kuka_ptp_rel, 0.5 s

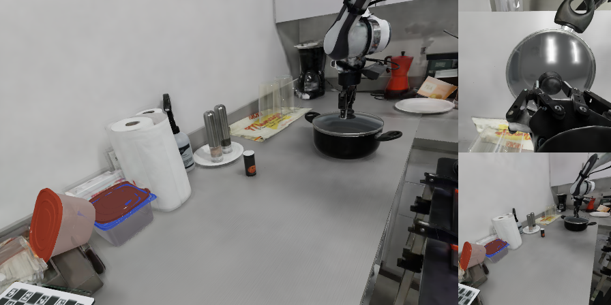R joints -15 26 -21 -120 15 144 -45, 474 -342 143, 0 1 -100, 2 100 1, 60. Camera 234 589 483, 61 -65 -45, -77 -62 -14

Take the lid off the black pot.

PTP_REL {A1 0.16, A2 -0.86, A3 -0.23, A4 -0.41, A5 -0.27, A6 -0.30, A7 0.40}
GRIP(75.0)
